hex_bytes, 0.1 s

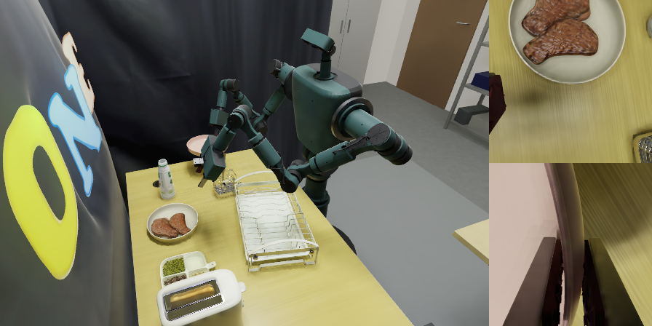R -149 820 1433, -16 86 -48, 28 51 81, 7. L -163 696 926, -48 87 8, -20 -20 96, 63. Camera 962, 0 56 83, 100 0 0

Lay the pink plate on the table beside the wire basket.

7DA8728D581881A80AFFF84A7CF89483482A623310
